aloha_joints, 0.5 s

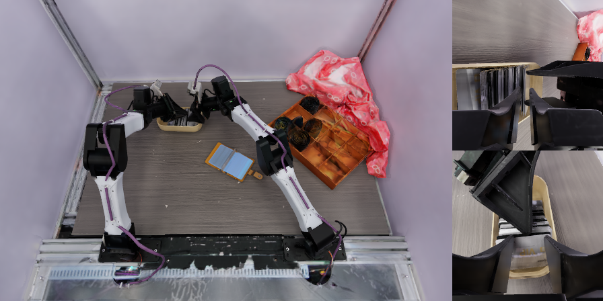R joints 29 162 147 -17 -49 -25, 528 129 58, 11 93 -35, 99 -12 0, 49. L joints -3 127 84 5 36 -37, 531 158 61, 61 -62 -50, -4 -64 76, 14. Camera -158 -29 966, 49 1 -87, -1 -100 -2
[-0.060, 2.217, 1.471, 0.084, 0.624, -0.640, 0.15, 0.513, 2.835, 2.574, -0.295, -0.855, -0.441, 0.55]

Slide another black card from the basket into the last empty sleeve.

[-0.060, 2.226, 1.489, 0.048, 0.628, -0.632, 0.16, 0.518, 2.826, 2.552, -0.292, -0.858, -0.417, 0.56]
